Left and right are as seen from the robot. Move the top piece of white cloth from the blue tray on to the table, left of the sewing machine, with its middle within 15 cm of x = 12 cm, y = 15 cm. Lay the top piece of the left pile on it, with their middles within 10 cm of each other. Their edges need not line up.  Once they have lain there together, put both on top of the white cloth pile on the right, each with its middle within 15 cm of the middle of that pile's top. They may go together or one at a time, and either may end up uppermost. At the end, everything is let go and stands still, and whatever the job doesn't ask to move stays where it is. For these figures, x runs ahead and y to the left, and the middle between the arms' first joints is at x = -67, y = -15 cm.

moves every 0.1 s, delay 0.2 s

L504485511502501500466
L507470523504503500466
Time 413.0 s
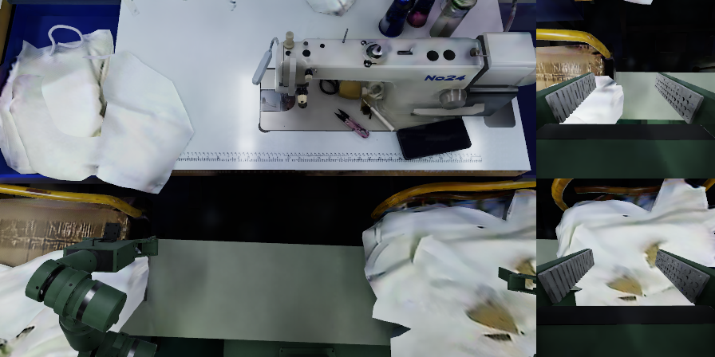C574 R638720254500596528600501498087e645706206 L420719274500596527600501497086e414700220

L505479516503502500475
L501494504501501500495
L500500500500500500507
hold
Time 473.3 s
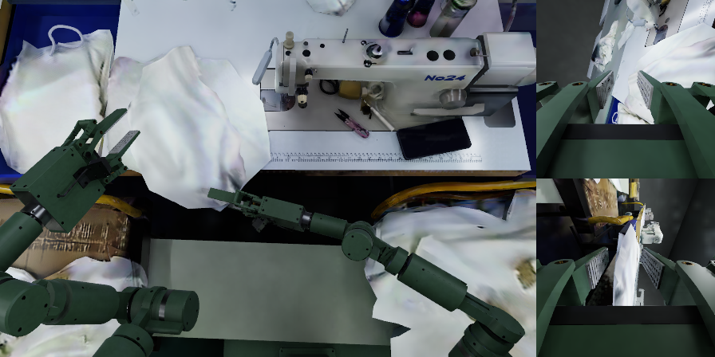C574 R464722300407523530478403507051e603687227 L433658320531547582528578445038e437684238

R498500501
R498500500
R498500500
R497501501
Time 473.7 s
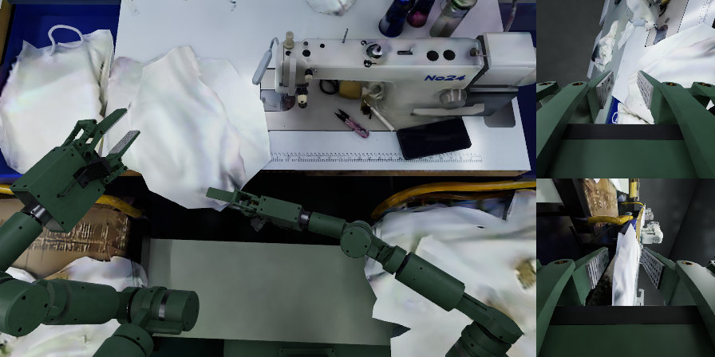C574 R464722300407523530478403507051e601687227 L433658320531547582528578445038e437684238

R497501501
hold
R500499500500500500460
R500499500500500500460
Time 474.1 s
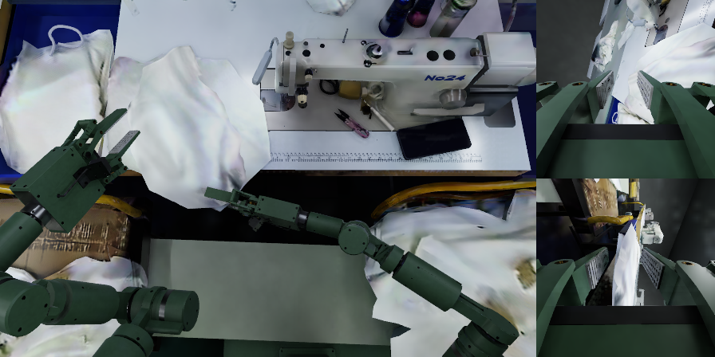C574 R463722300407523530478403507051e600686226 L433658320531547582528578445038e437684238

R500500501500500500461
R500500501500500500481
R500500500500500500491
R500500500500500500492
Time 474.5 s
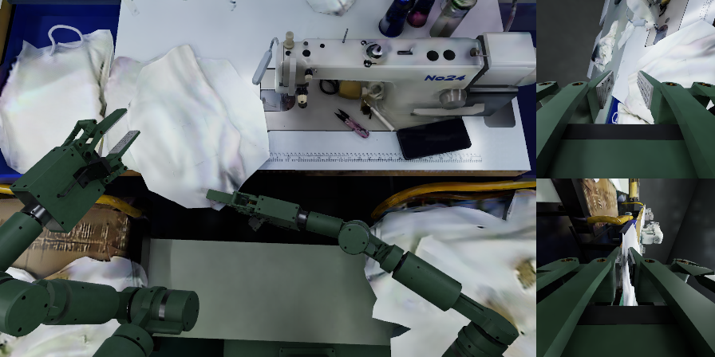C574 R463722300407523530478403507009e600686226 L433658320531547582528578445038e437684238

R500500500500500500492
hold
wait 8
R501480499
R501461498
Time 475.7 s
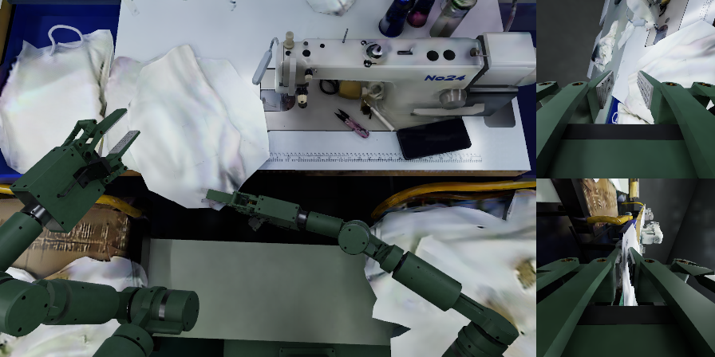C574 R463722300407523530478403507009e602685228 L433658320531547582528578445038e437684238

R503454493
R505450491502497499492
R511445484501495500492e521501506
R516449480501495501492
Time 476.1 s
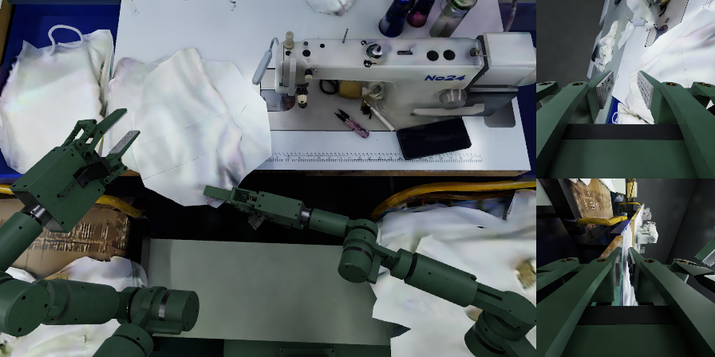C574 R463706298407523529478403508009e609682234 L433658320531547582528578445038e437684238

R520458474501493501492
R523463469501491500492
R525465467501491500492
R526465467500491501492
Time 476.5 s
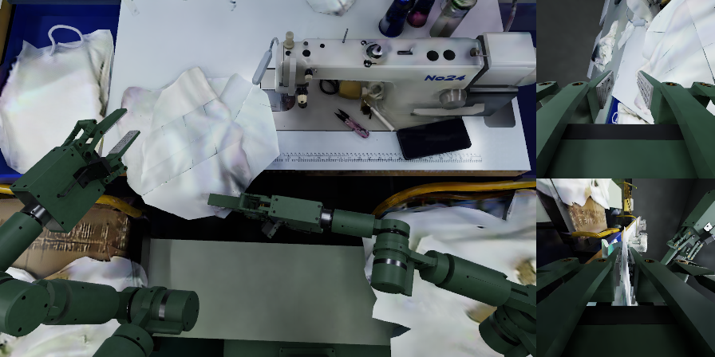C574 R470686288405523519478403505009e620682237 L433658320531547582528578445038e437684238

R526466467500491501492
R525466467501490500492e517498502
R525466466501490500492e512500500
R525465466500491501492
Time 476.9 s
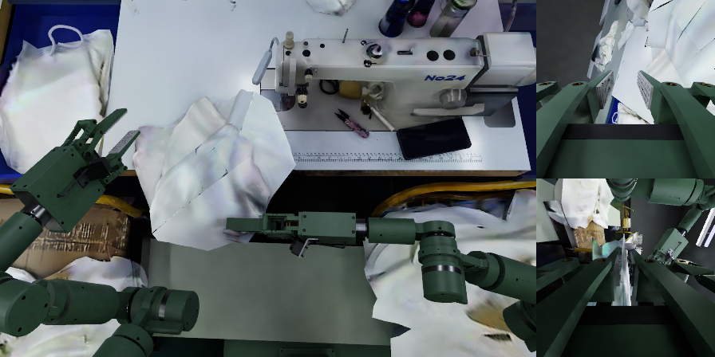C574 R481672273403523505478403501009e631678240 L433658320531547582528578445038e437684238

R526466467500491501492
R526466467501491501492
R525466467501491500492e503498502
R525466467501490500492e497499501
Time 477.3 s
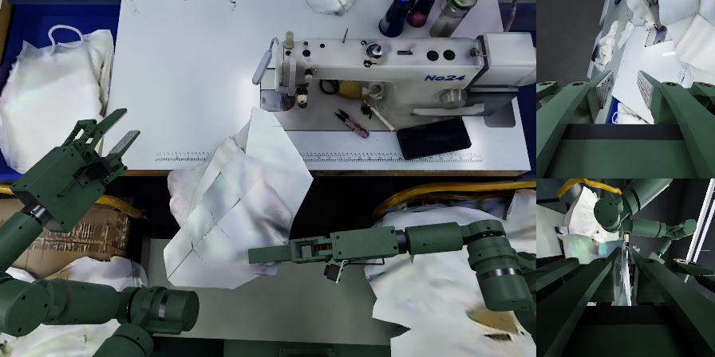C574 R494655255403522489479402498009e637676242 L433658320531547582528578445038e437684238

R522467467500491501492
R521470471500492501492
R512484485500495501492
R503495497e495504499
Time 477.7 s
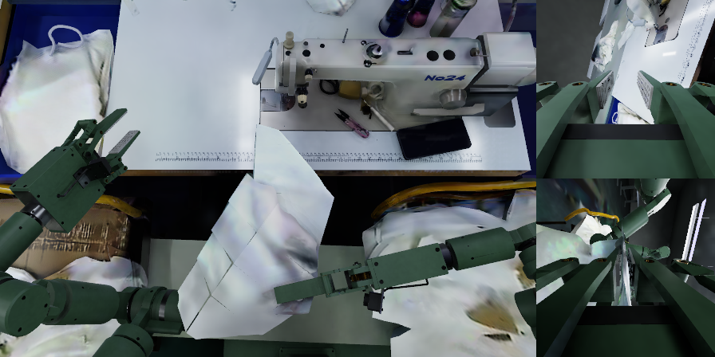C574 R504642241405522476479402495009e638674243 L433658320531547582528578445038e437684238

Re494505498
hold
hold
hold
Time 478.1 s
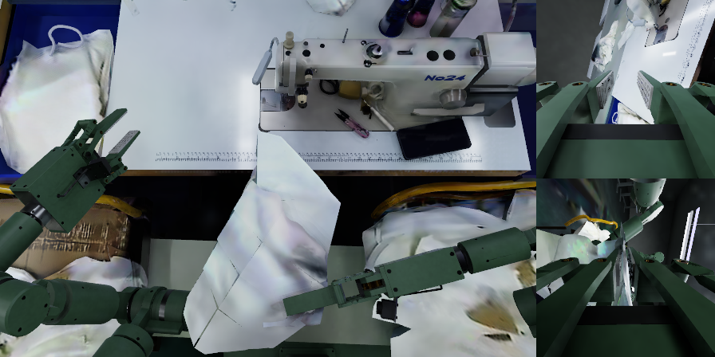C574 R504641241405521475480402494009e637674243 L433658320531547582528578445038e437684238

hold
hold
hold
hold
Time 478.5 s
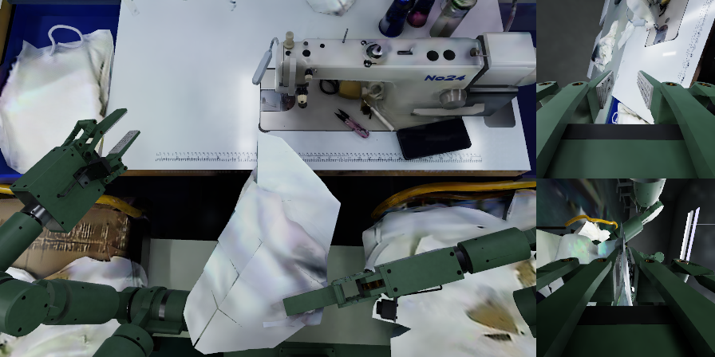C574 R504641241405521475480402494009e637674243 L433658320531547582528578445038e437684238

hold
hold
hold
hold
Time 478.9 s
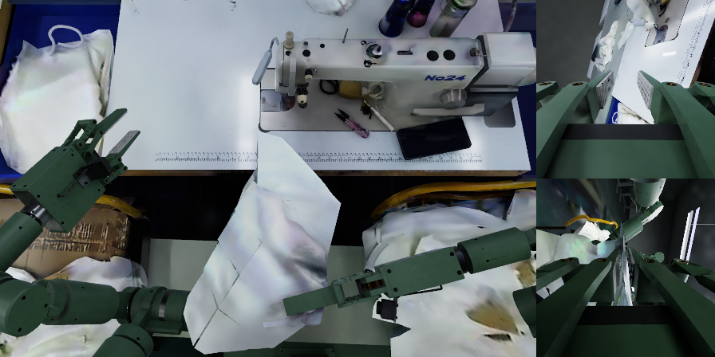C574 R504641241405521475480402494009e637674243 L433658320531547582528578445038e437684238

hold
hold
hold
hold
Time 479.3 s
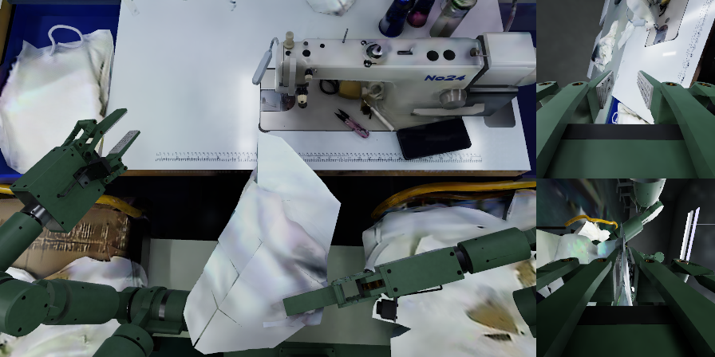C574 R504641241405521475480402494009e638674243 L433658320531547582528578445038e437684238

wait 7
R506505504500501499492e505500499
R524516514499501496492e518503496
R549529524498501493492e533507490
R572536527497500492492e547509483
